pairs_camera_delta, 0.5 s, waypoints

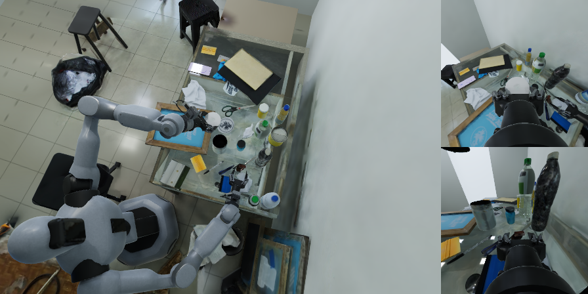R 121 138 1418, 26 -70 66, 96 28 -8, 67. L -39 -136 1218, 55 -15 82, 57 79 -23, 86. Camera 1441, 0 -29 -96

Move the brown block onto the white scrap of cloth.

R: position x=+11 y=-10 z=+24 rotation rx=-0.1 ry=+0.2 rz=-0.1 grip=-1 | L: position x=+0 y=+0 z=+0 rotation rx=+0.0 ry=+0.0 rz=+0.1 grip=-41
